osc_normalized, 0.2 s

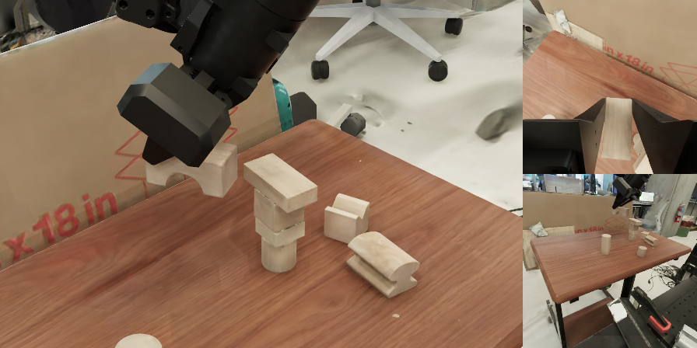R 563 15 138, 44 33 -84, 53 -84 -5, 27. Camera 112 319 457, 63 -56 -54, -66 -75 0

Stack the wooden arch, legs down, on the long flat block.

[-0.001, -0.004, -0.007, -0.001, 0.003, -0.013, 0.53]
